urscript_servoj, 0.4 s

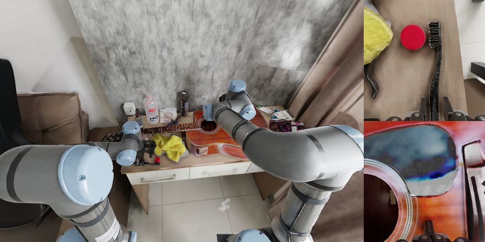R joints -78 -108 -99 -58 89 10, 619 -316 141, 9 1 -100, 3 -100 -1, 0. L joints -91 -101 -129 -40 90 90, 434 168 18, 0 0 -100, -100 1 0, 24. Camera -86 -65 930, 68 0 -73, 1 -100 0
servoj([-1.3655, -1.8792, -1.7264, -1.0180, 1.5608, 0.1683]) # right
rq_move(255) # right
servoj([-1.5806, -1.7664, -2.2464, -0.6969, 1.5739, 1.5690]) # left
rq_move(185) # left

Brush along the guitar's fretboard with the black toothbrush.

rq_move(254) # right
servoj([-1.5811, -1.7178, -2.2213, -0.7714, 1.5741, 1.5682]) # left
rq_move(254) # left
